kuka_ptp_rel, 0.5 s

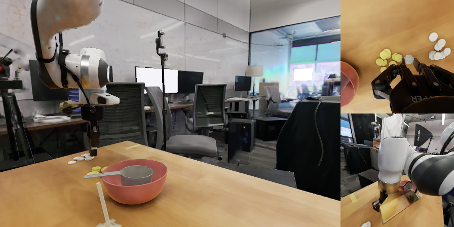R joints -19 55 55 -104 -53 128 76, 540 322 60, -5 4 -100, 28 96 2, 27. Camera 260 -366 285, 69 71 -14, 72 -69 -2

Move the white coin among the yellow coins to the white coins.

PTP_REL {A1 6.29, A2 5.31, A3 0.17, A4 6.85, A5 0.82, A6 -1.68, A7 -3.64}
GRIP(16.3)
